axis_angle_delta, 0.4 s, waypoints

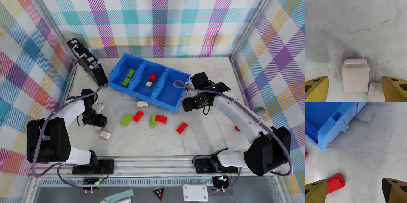R 277 -198 141, 31 10 -95, 34 -94 1, 64. L 222 315 34, 0 0 -100, -23 -97 0, 61. Camera -109 -2 852, 50 1 -87, -1 -100 -1

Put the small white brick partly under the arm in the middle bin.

right rotation: -0.28 -0.24 0.93 0.1; gripper: 6.4
left position: 0.0 0.0 -2.0; gripper: 6.2
